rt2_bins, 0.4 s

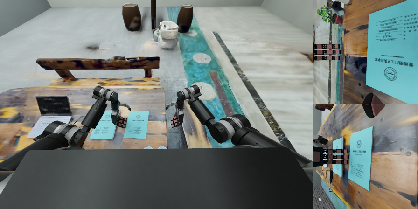R 563 -96 139, 75 25 -62, -66 20 -72, 117, tips -37 85 167, 67 207 224, 65 236 200, 63 255 168. L 560 254 134, 78 -20 -59, 62 8 78, 117, tips -32 -92 165, 56 -216 210, 51 -241 184, 50 -261 152. Base. Camera 112 2 962, 55 0 -84, -1 -100 0

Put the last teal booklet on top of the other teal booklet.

0 128 128 127 127 128 129 1 128 128 128 128 128 128 127 128 128 128 128 128 128 109 129 124 128 127 10 128 128 128 128 128 128 128 128 128 128 128 128 128 128 128
